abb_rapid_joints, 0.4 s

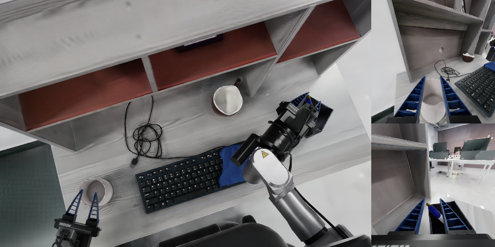R joints 3 -19 17 -97 67 76 7, 346 -456 148, 50 -84 -21, -86 -51 0, 38. L joints 27 22 1 -86 -33 -54 45, 281 246 128, 87 -50 -4, -50 -87 0, 36. Camera 200 -18 1065, 21 -7 -98, -30 -95 0
T_ROB_R: MoveAbsJ [2.6,-18.9,16.6,-97.3,66.8,75.8,6.8], vmax, fine, tool0;
T_ROB_R: g_MoveTo 38.4;
T_ROB_L: MoveAbsJ [27.1,22.5,1.1,-85.6,-33.0,-54.1,45.3], vmax, fine, tool0;
T_ROB_L: g_MoveTo 36.3;

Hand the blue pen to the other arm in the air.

T_ROB_R: MoveAbsJ [0.9,-20.0,18.5,-91.4,66.9,75.4,11.6], vmax, fine, tool0;
T_ROB_R: g_MoveTo 38.0;
T_ROB_L: g_MoveTo 36.2;
